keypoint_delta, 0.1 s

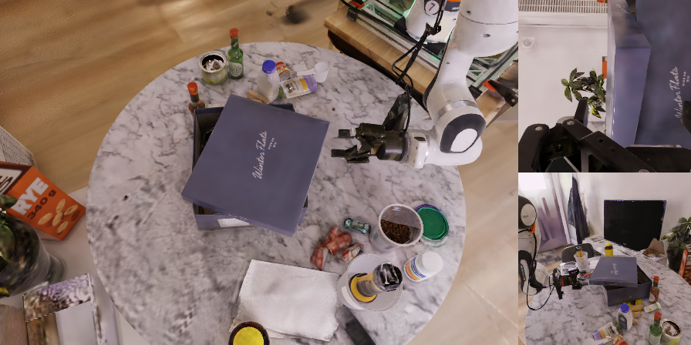R 191 723 453, -100 0 5, 0 100 -1, 88. Camera 857, 0 89 46, 100 0 0

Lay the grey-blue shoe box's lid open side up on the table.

R495500501499505499499496499
